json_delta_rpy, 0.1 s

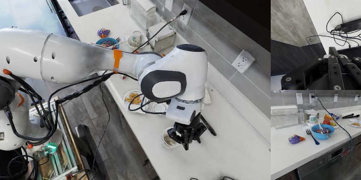R 522 -430 301, -15 -49 -86, 95 -31 1, 0. Camera 313 -444 880, 25 44 -86, 87 -49 0

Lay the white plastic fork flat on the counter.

{"arm": {"position": {"x": 0.2, "y": 0.3, "z": 0.4}}}
